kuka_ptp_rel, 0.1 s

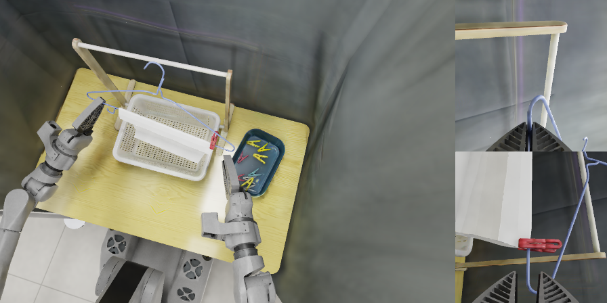R joints -107 -45 39 -140 -23 8 23, 459 -243 380, 84 43 -33, 38 -4 92, 21. L joints 75 9 -10 -104 -90 29 -34, 526 167 365, 85 -41 34, -36 4 93, 3. Camera 299 -293 1247, 21 6 -97, 29 -96 0

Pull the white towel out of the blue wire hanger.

R: PTP_REL {A1 2.19, A2 -1.83, A3 -2.64, A4 0.83, A5 -0.37, A6 -1.79, A7 -0.50}
R: GRIP(21.8)
L: GRIP(0.0)
